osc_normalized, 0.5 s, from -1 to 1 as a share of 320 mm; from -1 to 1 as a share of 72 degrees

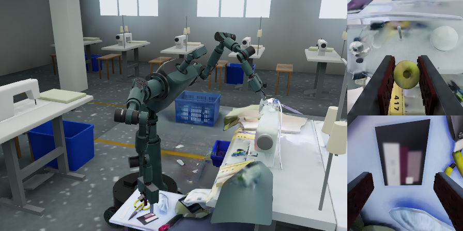R 392 -537 -191, 0 1 -100, -89 45 1, 54. L 786 130 286, 56 9 -82, 16 -99 0, 18. Base. Head 5 60. Camera 1149 -1645 806, -45 82 -34, 88 48 0

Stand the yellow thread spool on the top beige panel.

[-0.002, -0.002, 0.000, 0.000, 0.000, 0.000, -0.23, -0.110, 0.286, -0.017, 0.010, 0.038, 0.136, 0.88, 0.000, 0.000, -0.001, 0.000, 0.000]
